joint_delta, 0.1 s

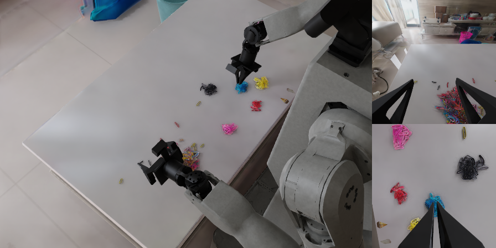R joints -53 -66 88 100 -20 -25 48, 447 -263 49, -6 36 -93, 99 -5 -9, 6. L joints -31 4 2 -126 5 26 0, 446 237 158, 93 -2 -36, -2 -100 2, 89. Camera 21 564 1209, 34 -40 -85, -76 -65 0

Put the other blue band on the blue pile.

R504499503490505515498497 L501499497499498502498499
